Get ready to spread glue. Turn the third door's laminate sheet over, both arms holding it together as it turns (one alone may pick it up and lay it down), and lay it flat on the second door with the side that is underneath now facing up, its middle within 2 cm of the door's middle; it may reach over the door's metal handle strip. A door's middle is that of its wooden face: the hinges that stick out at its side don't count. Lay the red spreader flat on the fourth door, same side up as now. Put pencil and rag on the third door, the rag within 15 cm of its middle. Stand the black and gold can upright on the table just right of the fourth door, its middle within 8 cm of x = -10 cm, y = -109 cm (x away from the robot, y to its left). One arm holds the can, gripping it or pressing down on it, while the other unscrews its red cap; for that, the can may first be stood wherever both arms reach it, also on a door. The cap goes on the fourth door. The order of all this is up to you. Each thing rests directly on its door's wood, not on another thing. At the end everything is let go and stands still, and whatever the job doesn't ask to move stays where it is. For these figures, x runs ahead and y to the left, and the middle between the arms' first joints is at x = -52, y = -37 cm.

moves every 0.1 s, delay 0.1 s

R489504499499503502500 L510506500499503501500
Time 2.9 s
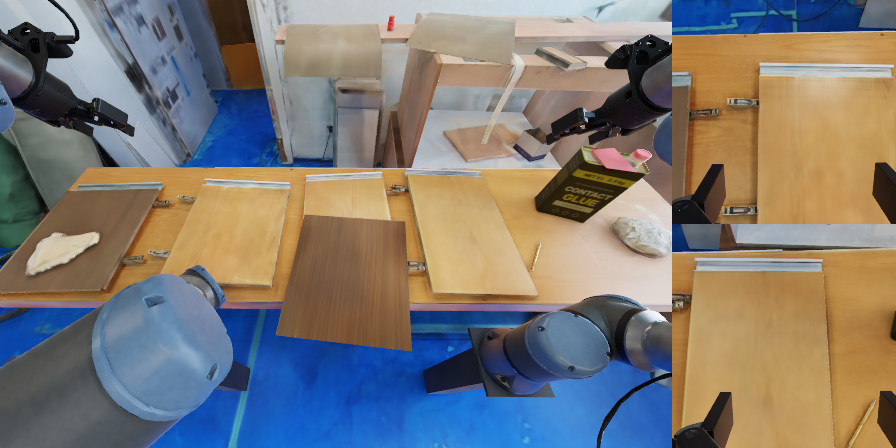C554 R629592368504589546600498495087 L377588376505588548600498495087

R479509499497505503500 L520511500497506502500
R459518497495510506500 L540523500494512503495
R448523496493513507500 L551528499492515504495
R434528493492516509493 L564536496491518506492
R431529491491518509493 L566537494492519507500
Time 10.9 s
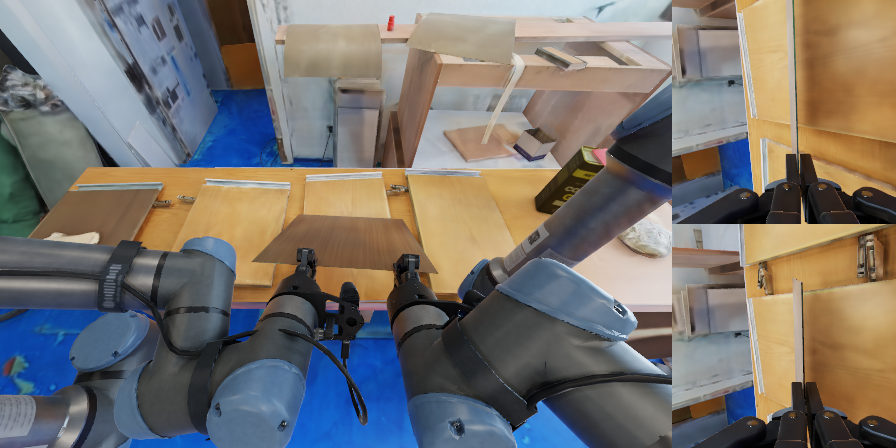C554 R529613309509566575493575435003 L485613314508566575492575435003

R495435538473498503497 L495433535473498502497
R494437541469497502497 L494435537469497502497
R493438543467497502497 L494437539467497501497
R492446549463496502497 L493446544463496501497
R491455553461497502497 L492454548461496501497
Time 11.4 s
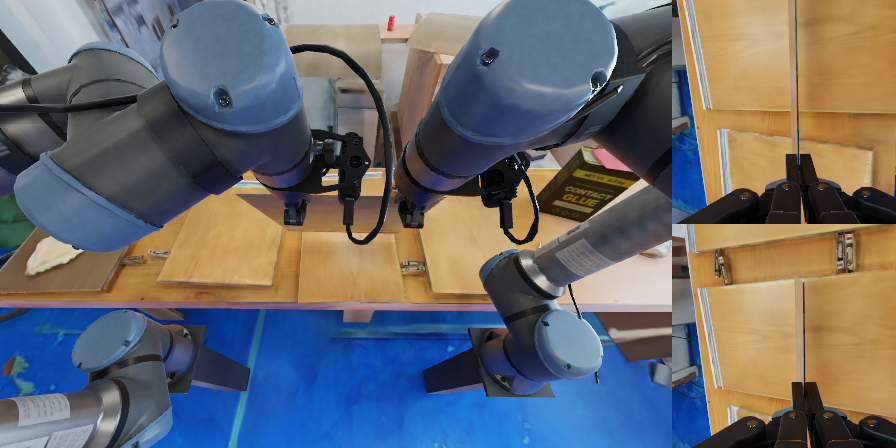C554 R527587326504591541493541409003 L484587329503591540493540409003

R491477556458497502497 L492475551459497501497
R491492555458497501497 L492491552458497501497
R493514552457498501497 L493513550457499500497
R493523549457499501497 L493522548457499500497
R493540542457500500497 L494539542457500500497
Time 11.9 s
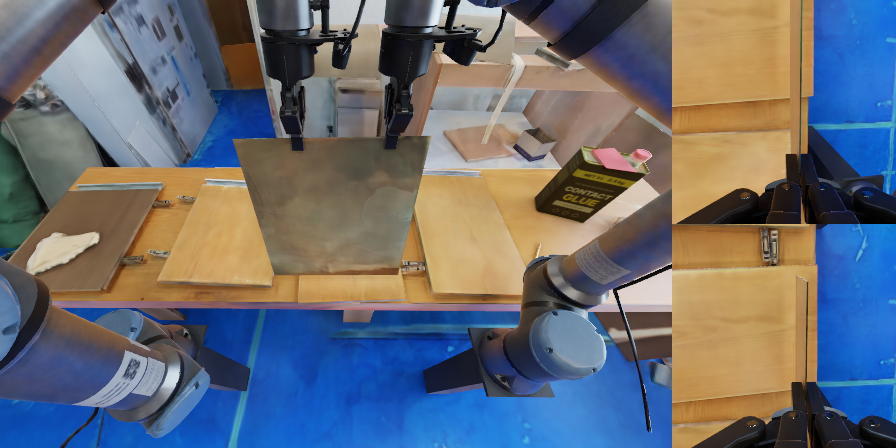C554 R524581352499596471497471404003 L480582354499595470497470405003

R493549537457500500497 L494548537458499501497
R494558529460500500497 L495557529460500500497
R494559525462500501497 L495558525462500500497
R495554518469500501497 L496553518469500500497
R496546515473500501497 L497546515474499500497
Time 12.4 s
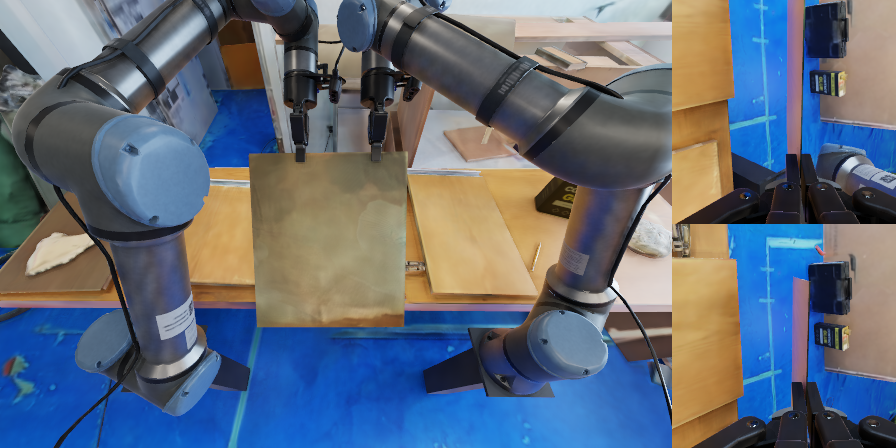C554 R522605365498561421498421439003 L478605367497560420498420440003

R497532509482501500497 L498532509483499500497
R498524507487501500497 L499523508487500500497
R499512503494501500497 L499510504494500500497
R499506503497500501497 L500505502497500500497
hold
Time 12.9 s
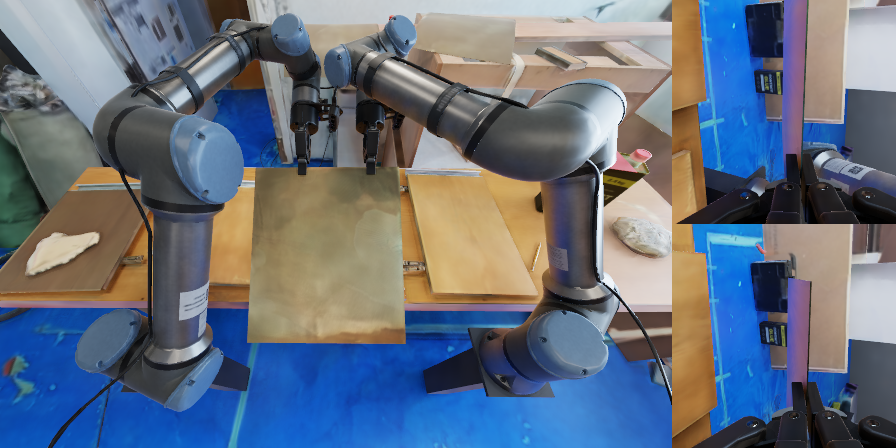C554 R522614368497546411498411454003 L478615370497545411499411455003

hold
hold
hold
R499501500500500500540
R499501500500500500540
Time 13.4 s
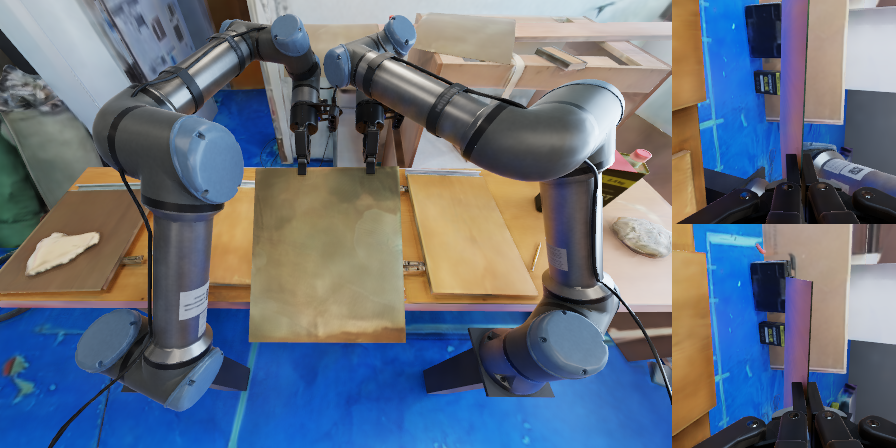C554 R522614368497546411499411454003 L478615370497545411499411455003

R499501500500500500540
R500501500500500500540
R500500500500500500535
R500500500500500500524
R500500500500500500512
